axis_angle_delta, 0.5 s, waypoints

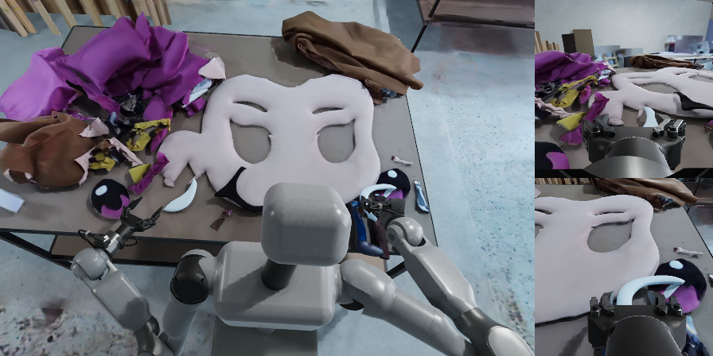R 378 -363 94, 72 6 -69, 9 -100 1, 66. L 289 457 119, 90 -36 -25, -37 -93 2, 89. Camera -178 27 1196, 49 1 -87, 5 -100 2

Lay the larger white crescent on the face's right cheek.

right position: 0.1 0.6 -0.2; rotation: 0.63 0.35 0.69 0.3; gripper: 6.5
